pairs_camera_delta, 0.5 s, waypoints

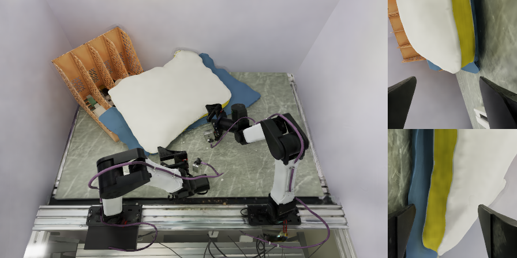R 75 -67 1101, -79 -21 58, -31 -68 -67, 89. L -126 113 952, -27 -65 71, 2 74 67, 91. Camera 963, 4 -52 -85

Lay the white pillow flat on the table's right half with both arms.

R: position x=-13 y=-17 z=+11 rotation rx=+1.3 ry=-0.2 rz=+2.0 grip=+1 | L: position x=+0 y=+0 z=+0
